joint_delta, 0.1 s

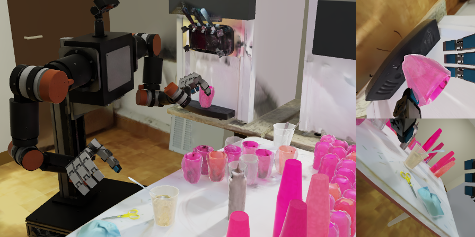R joints 86 -86 29 69 -97 -130 -31, 278 -477 138, 78 0 -62, 1 100 2, 141, tips -102 -34 150, -162 -199 128, -134 -218 125, -105 -237 123. L joints -92 -108 136 -95 -35 -137 107, 345 534 184, 42 39 -82, -70 72 -2, 84, tips -103 52 143, -123 153 144, -95 169 143, -63 179 139. Camera 981 -1682 862, -32 88 -34, 94 34 0

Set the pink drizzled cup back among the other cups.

Rt500500500i500500500m499499499r500500500 L499499488509485500482501t500500500i500501500m499501500r500500500
